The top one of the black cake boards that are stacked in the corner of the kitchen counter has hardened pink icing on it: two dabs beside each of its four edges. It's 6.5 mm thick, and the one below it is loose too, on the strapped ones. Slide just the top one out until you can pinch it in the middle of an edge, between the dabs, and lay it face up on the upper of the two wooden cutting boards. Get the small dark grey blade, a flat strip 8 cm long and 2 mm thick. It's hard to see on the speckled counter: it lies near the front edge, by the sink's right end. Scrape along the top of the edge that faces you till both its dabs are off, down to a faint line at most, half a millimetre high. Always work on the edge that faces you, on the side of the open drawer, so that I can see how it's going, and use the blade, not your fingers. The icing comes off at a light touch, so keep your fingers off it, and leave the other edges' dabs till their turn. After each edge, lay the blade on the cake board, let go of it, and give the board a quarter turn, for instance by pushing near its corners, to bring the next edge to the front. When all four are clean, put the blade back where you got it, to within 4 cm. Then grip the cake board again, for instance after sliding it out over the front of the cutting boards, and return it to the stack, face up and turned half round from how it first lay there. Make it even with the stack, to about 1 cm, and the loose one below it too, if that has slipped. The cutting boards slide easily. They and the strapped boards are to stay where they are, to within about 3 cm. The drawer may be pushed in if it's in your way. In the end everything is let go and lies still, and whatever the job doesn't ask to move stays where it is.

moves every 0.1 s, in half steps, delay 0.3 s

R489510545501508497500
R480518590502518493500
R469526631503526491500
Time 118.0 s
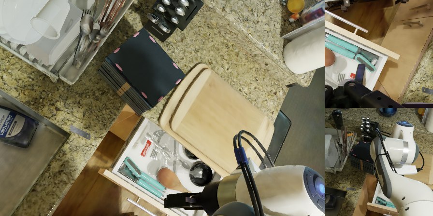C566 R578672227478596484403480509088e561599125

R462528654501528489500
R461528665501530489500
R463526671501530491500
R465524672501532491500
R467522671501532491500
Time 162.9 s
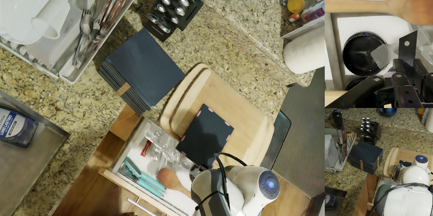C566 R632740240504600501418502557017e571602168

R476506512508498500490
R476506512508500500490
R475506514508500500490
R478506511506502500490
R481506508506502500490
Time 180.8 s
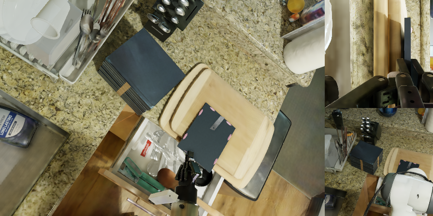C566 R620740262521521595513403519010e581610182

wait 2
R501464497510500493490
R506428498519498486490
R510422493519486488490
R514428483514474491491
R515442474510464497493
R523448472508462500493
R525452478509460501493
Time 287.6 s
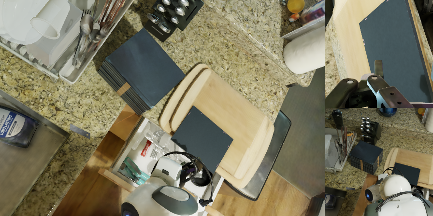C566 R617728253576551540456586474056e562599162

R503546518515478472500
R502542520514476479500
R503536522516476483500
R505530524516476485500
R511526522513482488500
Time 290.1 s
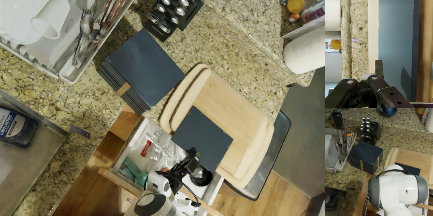C566 R626740260573520566488598483056e571611188

R497496499
R497496499
R497496499
R497496499
R497496499501500502460
R497496499501500502460
R497496499501500502460
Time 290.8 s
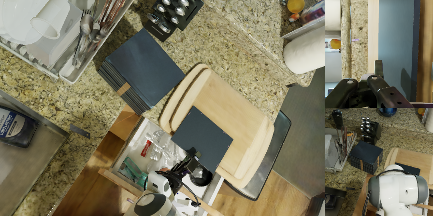C566 R626740260573520566489598483056e571611188

R497498497501500502460
R497500497500500500468
R497500497500500500478
R499500498500500500488
R499500498500500500491
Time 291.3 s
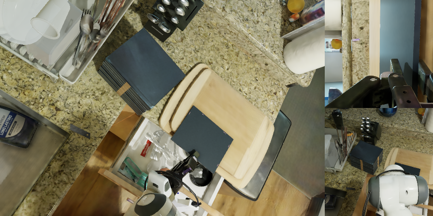C566 R625740260573520566488598483012e571611188

R499502498500500500491
R499504498500500500491
R499504498
R499504498
R499504498
R499504498
R499464498502500499491
R499424498505500496491
R483386512507504496491
R467362521505508494492
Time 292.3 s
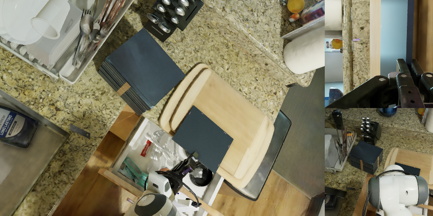C566 R625739260573520566489598483009e570609185

R448344535506514494493
R432336544506516494493
R422342551507518496493
R417352557507518496493
R423382562505516496493
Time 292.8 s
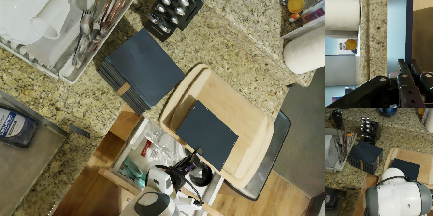C566 R621723264576516563490599486007e565603175

R425412563504512499493
R435438560504510499493
R435460562504510499493
R434474564503508497493
R430484570503508495493
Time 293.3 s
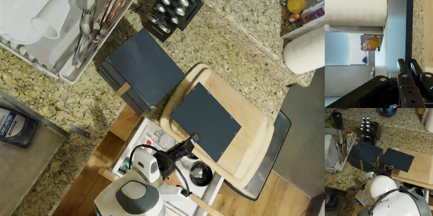C566 R605701273581512558492599490007e557599162

R447494558501506496493
R446500561501508497493
R444502563501508497493
R433502569503508497493
R441500560501508497493
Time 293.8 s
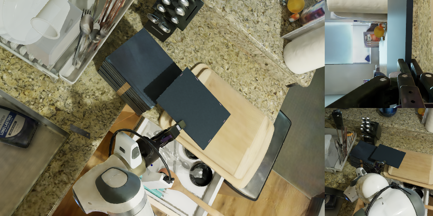C566 R592698282581511558492599491007e554600167

R438504563501508497493
R436504564501508497493
R430502570503508495493
R442502558501508496493
R439506559501510497493
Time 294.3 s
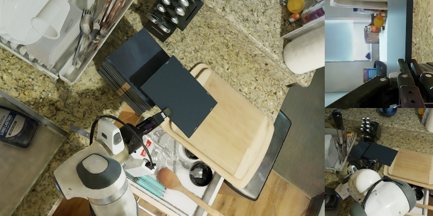C566 R581698290581511558493599492007e553603175

R437506561501510497493
R429506568501510497493
R441504558501510497493
R441514554501510497493
R446518548501510497493
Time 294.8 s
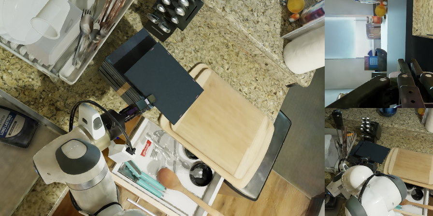C566 R569699299580509559494600493007e550608183

R449520545501510496493
R461528531503510495493
R476534518503510495493
R488534510503510497493
R494526506503510497493
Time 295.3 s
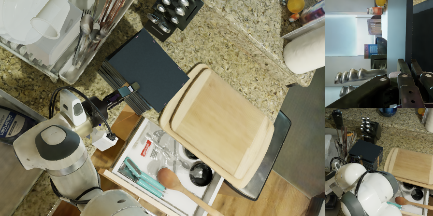C566 R558701307580508559495600494007e547613192

R495518506504508499493
R495514506506508498493
R495510506506508500493
R495512506506508500493
R495514504506508498493
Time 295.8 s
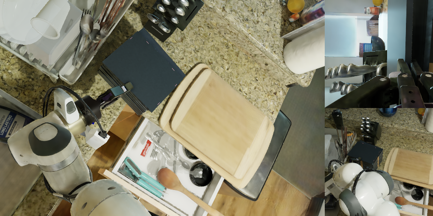C566 R556707308581508558496600493007e546618197

R497512503506508498493
R497508505506508498493
R497504505506506498493
R498498507506506498493
R498496507506506498493
